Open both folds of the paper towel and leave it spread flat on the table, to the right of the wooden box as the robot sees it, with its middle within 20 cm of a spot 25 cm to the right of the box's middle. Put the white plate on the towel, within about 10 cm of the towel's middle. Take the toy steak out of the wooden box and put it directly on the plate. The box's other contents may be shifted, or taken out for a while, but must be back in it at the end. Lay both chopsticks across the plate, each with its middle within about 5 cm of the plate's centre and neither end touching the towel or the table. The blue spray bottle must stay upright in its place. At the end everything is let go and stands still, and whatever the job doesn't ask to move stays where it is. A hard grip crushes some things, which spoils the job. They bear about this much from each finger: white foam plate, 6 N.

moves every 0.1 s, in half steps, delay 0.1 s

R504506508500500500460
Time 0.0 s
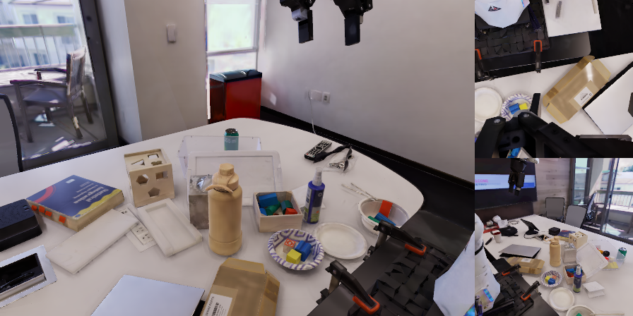C528 R532516359511594468415492447088e621450310

R507512518500502502460
R516528537502504504461
R527544557502506506471
R541566584504508506480
R552580601506510508490
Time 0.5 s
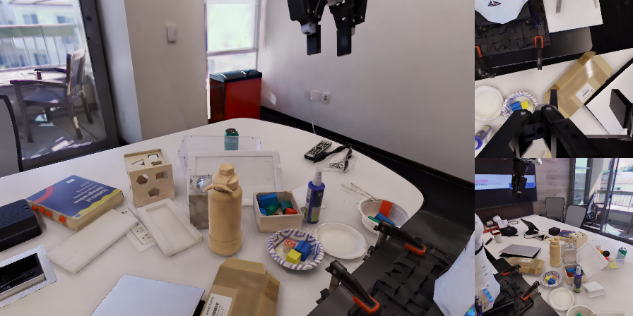C528 R533519363508595469414491449052e621450310

R561596619507510510500
R565604629507512512500
R570610634507512512500
R570612636507512512500
R570612636507512512500
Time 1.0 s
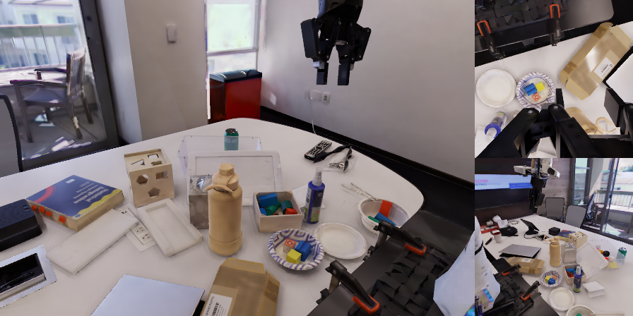C528 R544536386499596472411487457046e618448313

R568612636507512512500
R568612638507512510500
R568612638509512510500
R568614640508512508500
R568614640507512510500
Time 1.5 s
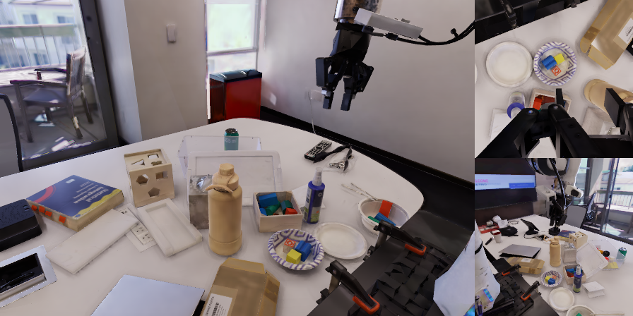C528 R556556412489597478408481465046e611446326

R564610643505512510500
R560608649505514512500
R561608653505514512500
R561612655505512510500
R556618649507512510500
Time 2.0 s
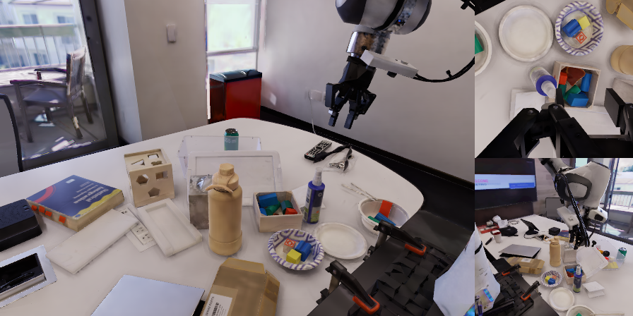C528 R569578438478596484407475475046e599449350

R552622641506512508500
R539630624506510508500
R530634608504508508500
R513642585504508508500
R500648568505508510500
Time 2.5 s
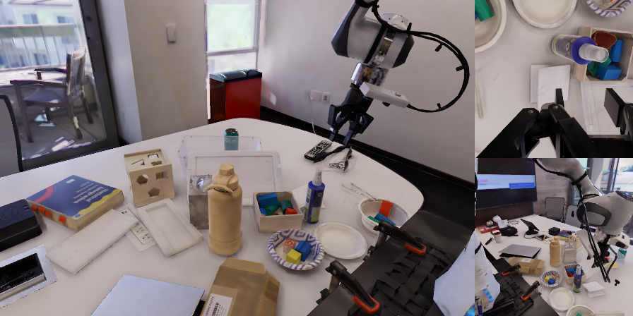C528 R577598457473596489406471481046e589459372

R489646549504506508500
R484638537506506508500
R484618529506504506500
R485598525506504506500
R489570523504504506500
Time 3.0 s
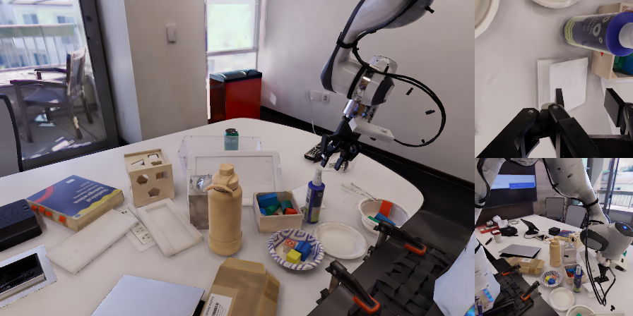C528 R575623462469595492406468485046e585473389

R493550520504502506500
R497526518504502504500
R499512516
R499504512
R499500510
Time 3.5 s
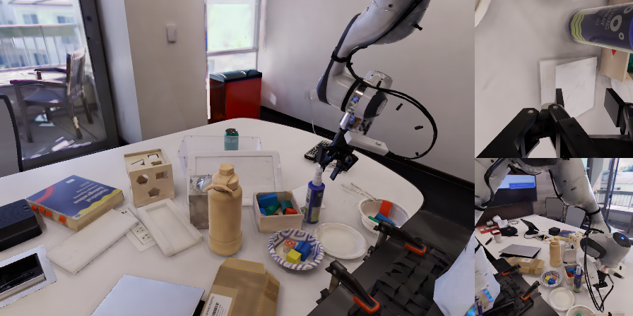C528 R574631464468594493407467486046e585479394

R498500508
R500500506
R500502504
hold
hold
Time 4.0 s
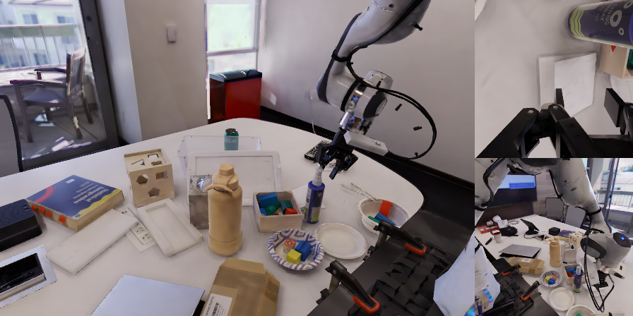C528 R574631465467594495407466486046e585479394

hold
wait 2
R500510502
R500520502
R500544504
R500566504
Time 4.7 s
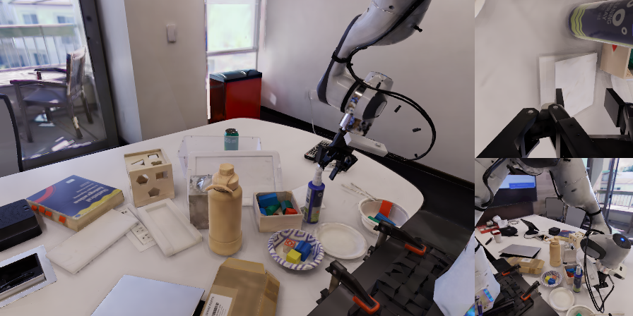C528 R574632465467594495407466486046e586481395

R498588506
R498600508
R492594508
R484580507
R474552507
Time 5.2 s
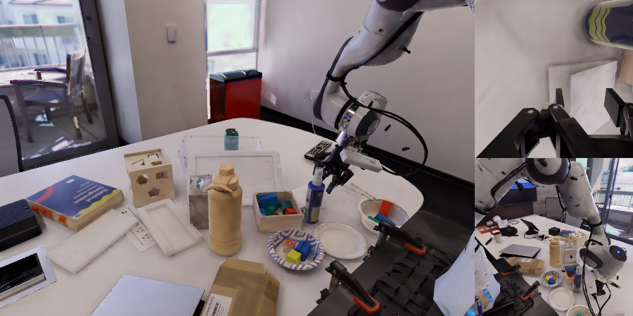C528 R573647465467594494407466486046e585490401

R466528506
R464502504
R464484502
R468474500500500500484
R472468496500500498484
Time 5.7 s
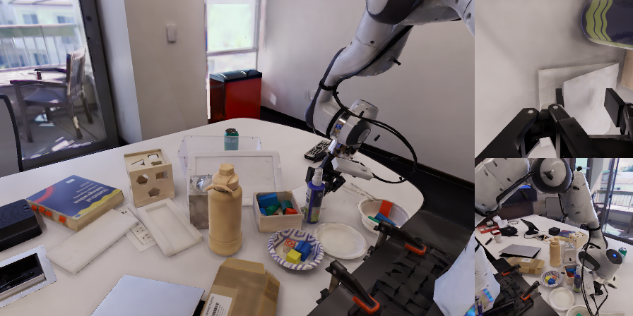C528 R567652465466594495407465485045e584496403

R478466493498502498486
R483466491
R491472488
R497478486
R501482484496504498500
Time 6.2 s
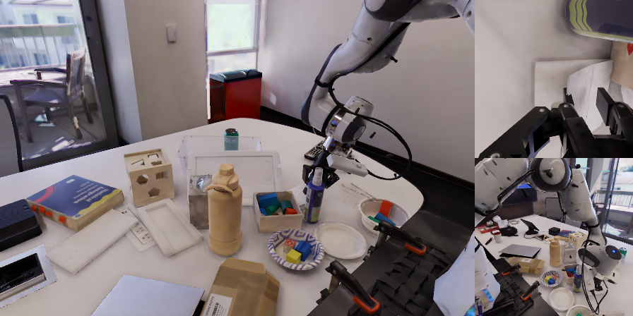C528 R563649467465594496408465484030e582494402

R503482482496504496500
R503484484496502498470
R501486486498502498470
R501490490498500498473
R502496494498500498483
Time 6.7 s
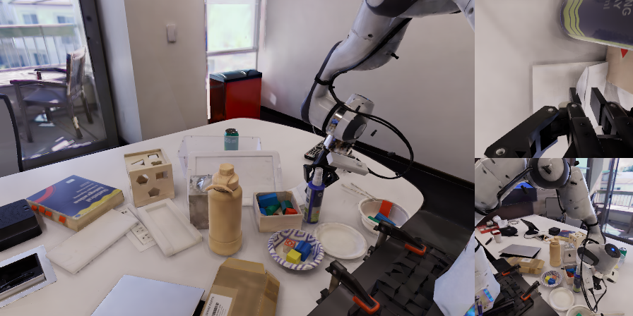C528 R563647465466594495407466486013e582492401

R502500498500498500492
R502502500500498500492
R502504502500498500492
R502504502
R500504504
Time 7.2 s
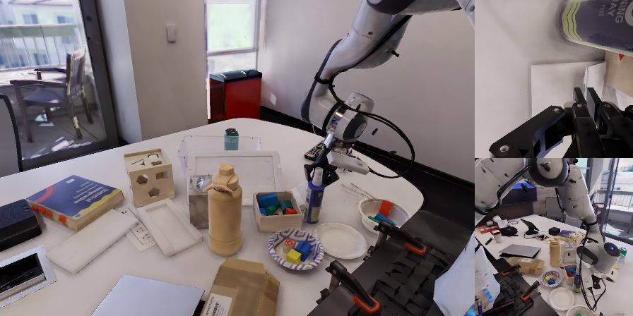C528 R564647464467594495407466486009e582491400

R500504504
R500504504
R503498510500496500492
R507494516502492500492
R518484531504480498492
R525474545506472496492
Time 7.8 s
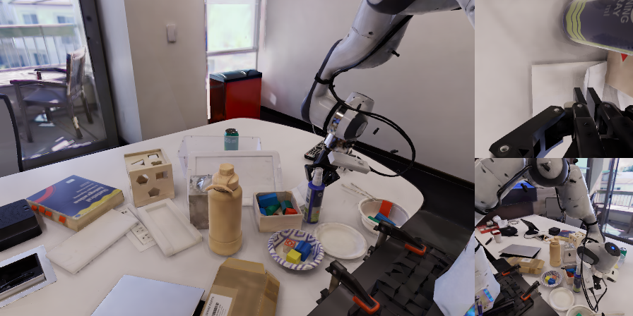C528 R565646465468594494407467483009e582491400

R533464560508458494492
R538458570510450491492
R540462576512442491492
R538468578511438489492
R538480576511436489492
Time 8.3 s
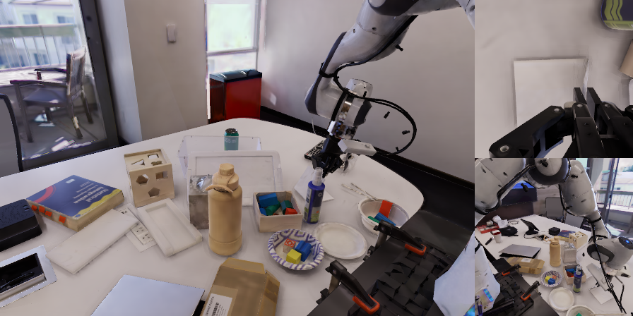C528 R574639476477597490414475455009e583492401

R538494576511434489492
R538508578511432489492
R539516580511430487492
R539518580513430487492
R539518580513432487492
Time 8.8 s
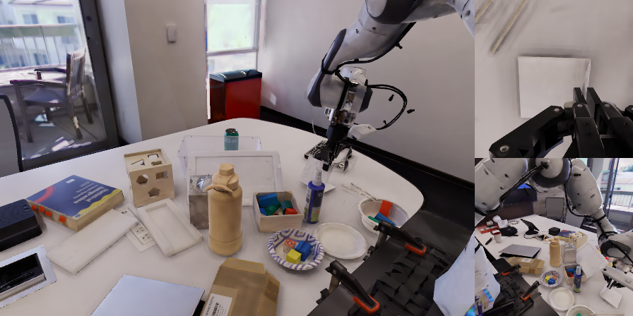C528 R582635486488599490435485426009e584494402

R528518563519440487492
R519518545525448485492
R503520514537462482492
R489522485547474477492
R475526447555482475492
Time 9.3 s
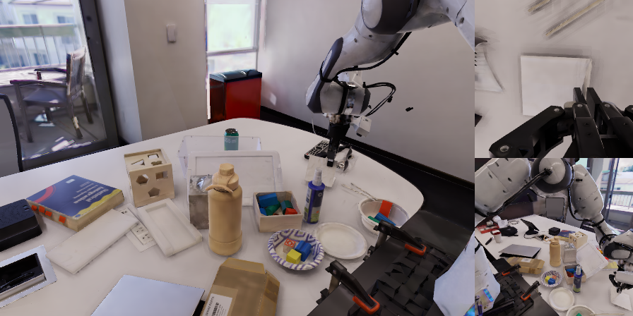C528 R588638496502600506461506408009e581497403

R468520422559488475492
R469516410555492477492
R474522401547498481492
R481526415535500486492
R491524438527502488492
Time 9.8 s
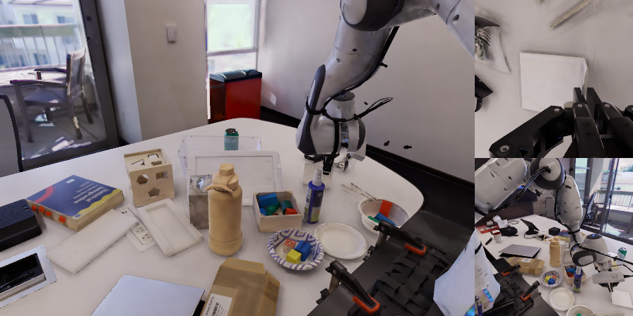C528 R582641486513592538469540414009e570496398

R498512472518504493492
R504502494512504497492
R504496506508504500492
R507494510506502500492
R504496508506502500492
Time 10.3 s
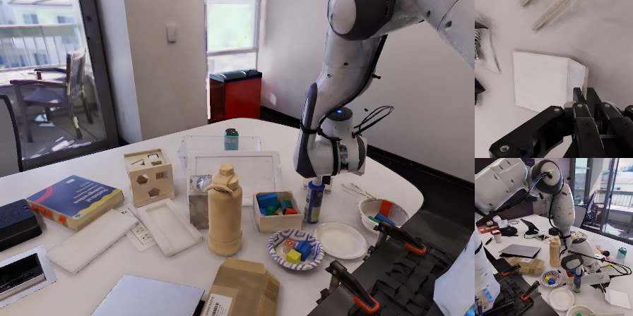C528 R581644480517588545471548417009e564499397

R504496506
R502498504
hold
R500504498
R498506498
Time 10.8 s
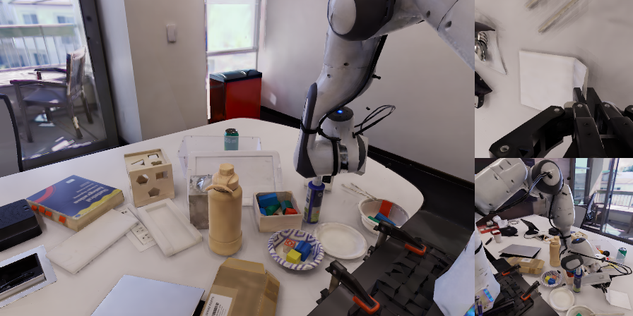C528 R582643481517587547470550419009e564500397

R498504498
hold
hold
hold
hold
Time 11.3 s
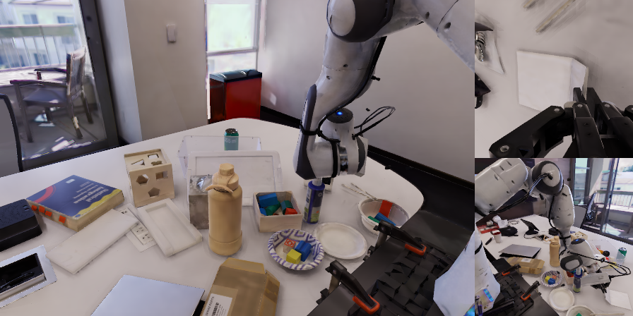C528 R582643480517587547470550419009e564500397

R500498502500500500515
R500498502500500500515
R500498502498500500515
R498498502498500500506
hold
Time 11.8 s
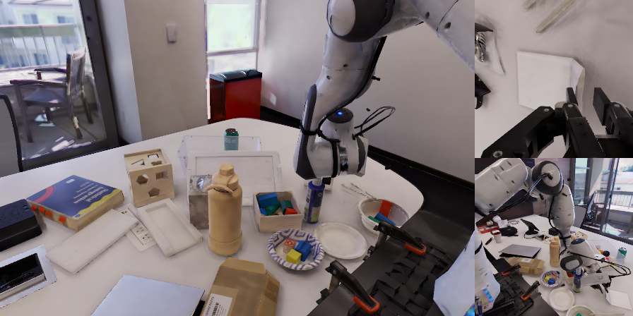C528 R582643480517587547470550419024e564500397

hold
hold
hold
hold
hold
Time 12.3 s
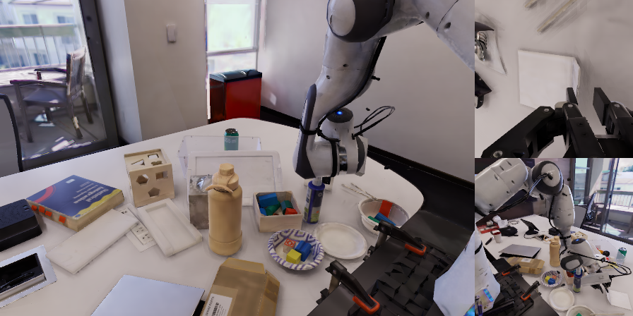C528 R582643481517587547470550419024e564500397

hold
R500500498
R500498496
R497498488490500503500
R493498478482500505500
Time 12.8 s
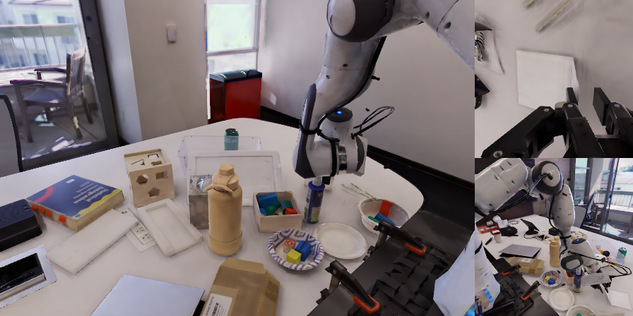C528 R582644481517587546470549418024e564499397

R490484468474500509500
R488468463471500512500
R490448470475510511517
R491436476480518509517
R492440496488542507514
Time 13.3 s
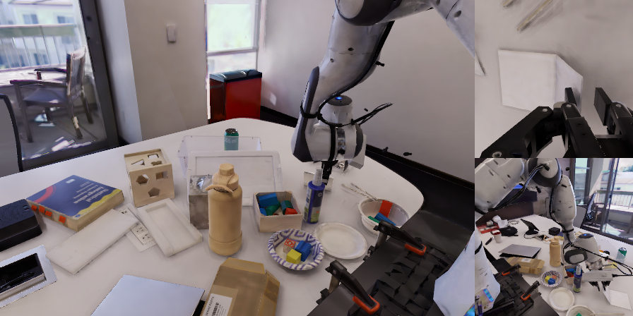C528 R579641477513594532465534413030e566493395

R491452511494564502505
R486474531500586500500
R481492553504598498500
R484508571506606494500
R493520585506608492500
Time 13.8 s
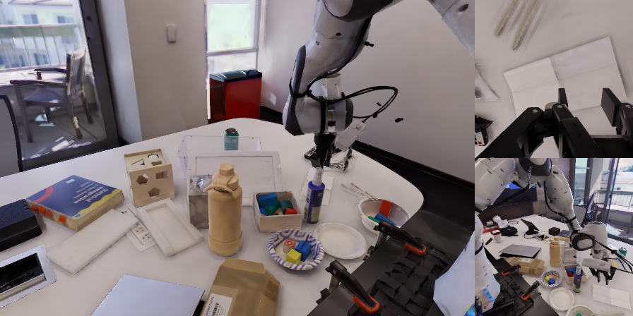C528 R576631479518597517429525434040e556490386

R501526594505610490500
R504526598505610488500
R502528598505608488500
R497532596505606488500
R499544586505594490500
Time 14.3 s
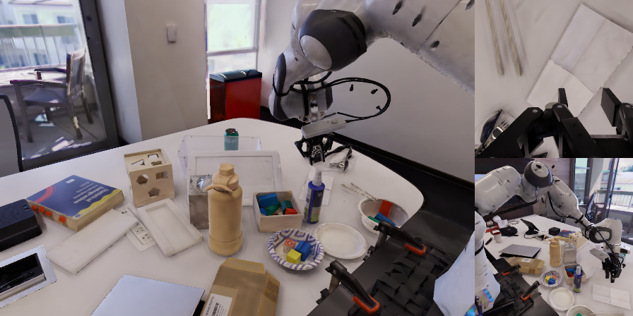C528 R573631490526597499404525493040e550506389

R502554576505580490500
R505560558505556490500
R506560544505538490500
R504550528503522490500
R499540518504512492500
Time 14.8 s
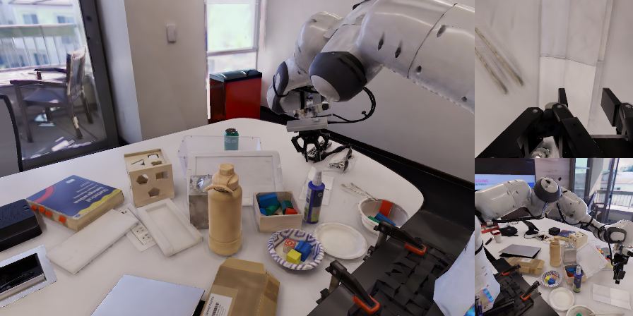C528 R573635500524596488409527531040e557520398

R499530514504508492500
R501522510504506492500
R504520508504506492500
R508520508504506492500
R510518505504506492500
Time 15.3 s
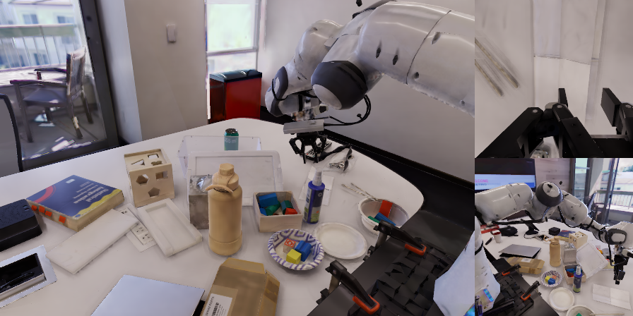C528 R572637501525596488410527534040e559524399

R510514505502502494500
R508506504
R504500504
R502494504
R500494502
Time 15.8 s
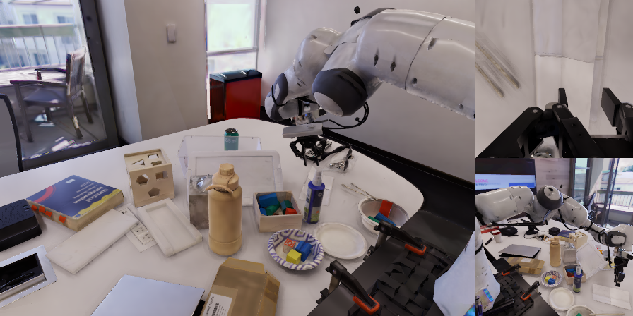C528 R573640501527596488411530535040e559527399

R500496500
R500498496
R500498496
R500498496
R500498496
R500498496
R500498496
R498508496
R496518496
R496540496
R496560498
R500578500
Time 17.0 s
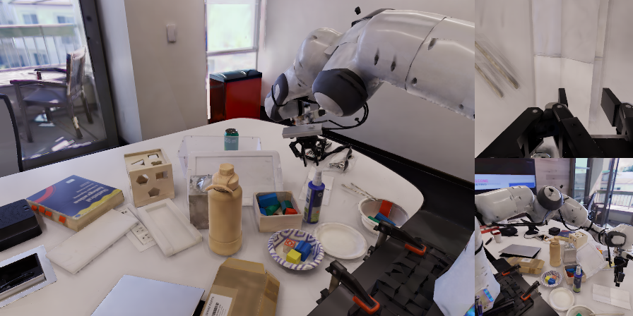C528 R573641501527596488411530535040e560528400

R504588506
R512580507
R519568509506498500500
R523542509506498500500
R522520507506498500500
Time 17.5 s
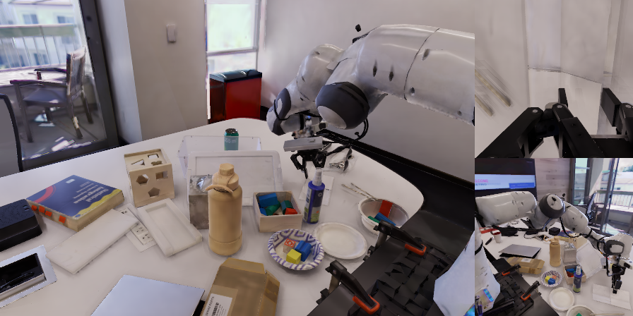C528 R575653499527595486411530535040e562534401

R520500505506498500492e504478504
R518490501504498502492e500466504
R514488495502498502486
R508484494502500504492
R504488494502500504494
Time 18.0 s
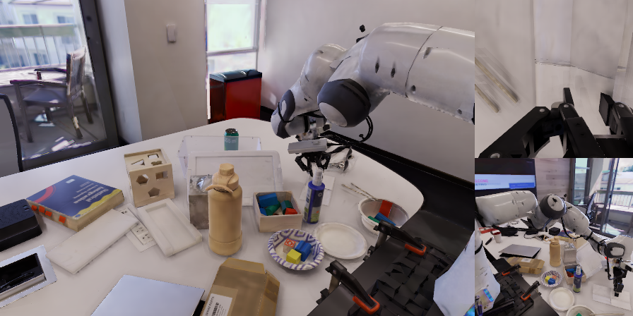C528 R579654500529595488412531535027e564534401

R500492492
R500498492
R498500494
R498500494502496502476
R498500494502496502476
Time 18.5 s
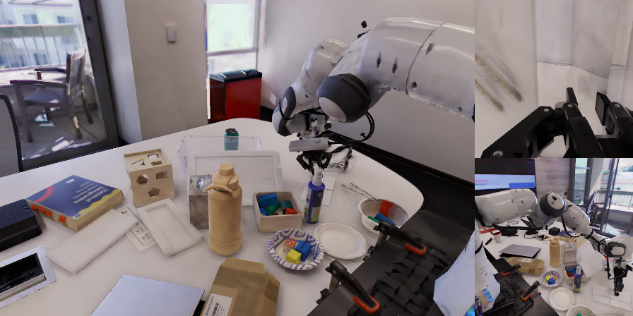C528 R580652499528595488412530536023e563532402

R500498494500496502479
R500496494500498500489
R500496498500498500492
R500498500500498500492
R500500500500500500492
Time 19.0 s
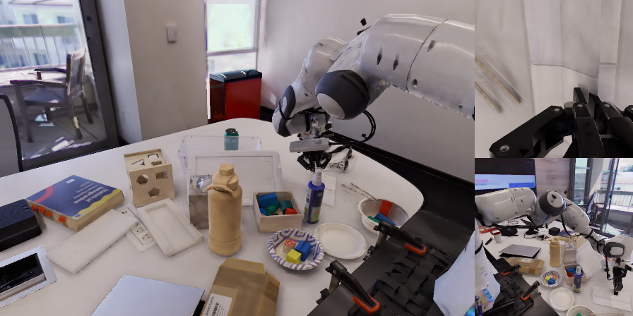C528 R579652499527596489411529535008e562530401

hold
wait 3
R496494504502500502492
R492488506502500504492
R482472509505498512492
R471456512505496518492
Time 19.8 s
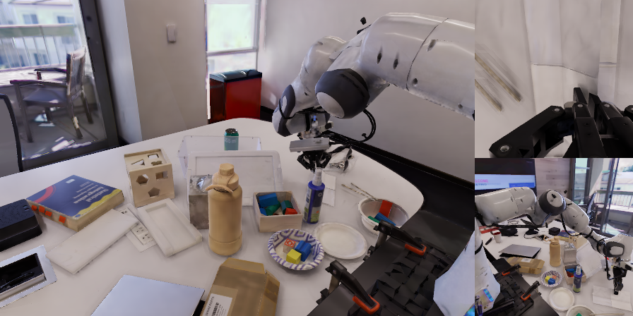C528 R579651500527596490411528535008e562528401

R455444515508494530492
R443436515510492537492
R435442518513492547492
R435450516513492553492
R457464510515494559492
